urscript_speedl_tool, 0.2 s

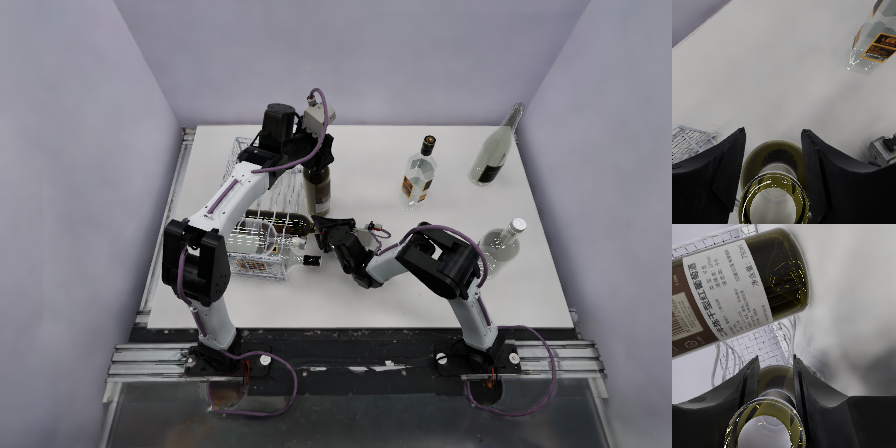R -49 912 524, -32 34 88, -2 93 -36, 27. L -28 731 626, 64 45 62, 69 1 -72, 48. Camera 961, 0 87 49, 100 0 0

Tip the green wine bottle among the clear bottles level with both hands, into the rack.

speedl(in_tool([-0.022, 0.037, 0.020, -0.10, 0.03, -0.16]), a=5) # right
rq_move(255) # right
speedl(in_tool([0.000, 0.000, 0.000, 0.00, 0.00, 0.00]), a=5) # left
rq_move(108) # left
